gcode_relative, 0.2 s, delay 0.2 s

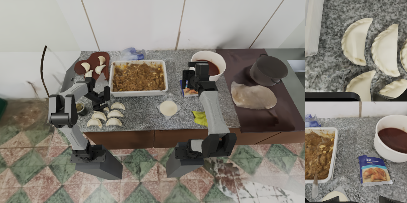R 339 -296 234, 75 3 -66, 2 -100 -2, 73. L 324 263 23, 4 -43 -90, -100 -8 0, 65. Camera -199 -46 992, 49 -3 -87, -4 -100 2

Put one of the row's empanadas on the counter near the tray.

T2 G91 G1 X0.2 Y-0.6 Z0.3 A0.0 B0.0 C0.0 S64.4
